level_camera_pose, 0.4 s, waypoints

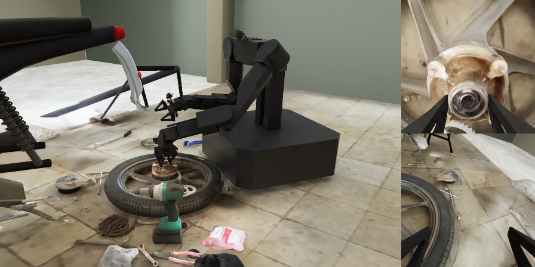R -232 601 1962, -88 35 -32, -43 -30 85, 99. L -180 766 1665, -12 98 17, 77 -2 64, 50. Camera 908, 0 34 94, 100 0 0
R442650741412535468457470585099 L455691666488598517577498564050

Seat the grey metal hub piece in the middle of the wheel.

L456692666489598516577498564010
